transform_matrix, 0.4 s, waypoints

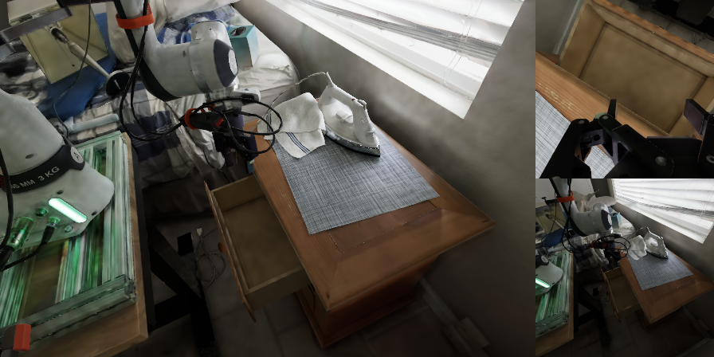R 352 14 315, -10 -32 -94, -46 85 -24, 79. Camera 280 -503 815, 18 65 -74, 91 -39 -12
matrix: -0.882 -0.461 -0.099 0.352 -0.411 0.855 -0.317 0.014 0.231 -0.238 -0.943 0.315; gripper: 0.079

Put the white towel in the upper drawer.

matrix: -0.624 -0.782 -0.010 0.509 -0.781 0.624 -0.030 0.068 0.029 -0.011 -1.000 0.369
